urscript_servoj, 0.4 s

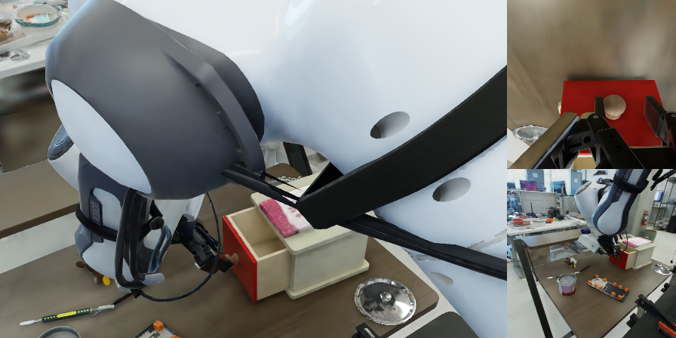R joints 30 50 -24 -105 -22 141 125, 604 -23 70, -3 -53 -84, 100 -6 0, 45. Camera 23 259 732, 68 -41 -60, -51 -86 0
servoj([0.5165, 0.8737, -0.4216, -1.8239, -0.3878, 2.4562, 2.1876])
rq_move(126)

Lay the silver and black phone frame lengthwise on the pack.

servoj([0.5137, 0.7064, -0.4137, -1.9317, -0.3964, 2.4225, 2.0202])
rq_move(128)
